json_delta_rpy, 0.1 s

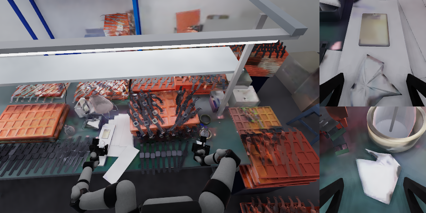R 471 -299 26, 74 -19 -64, -25 -97 0, 80. L 515 466 30, 83 -10 -55, -13 -99 0, 84. Camera -47 31 1179, 63 -3 -78, -6 -100 -1

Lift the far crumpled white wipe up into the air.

{"right": {"position": {"x": -0.3, "y": -0.9, "z": -3.0}, "rotation": {"roll": -0.2, "pitch": 0.2, "yaw": -0.2}, "grip": 0.86}, "left": {"grip": 0.96}}
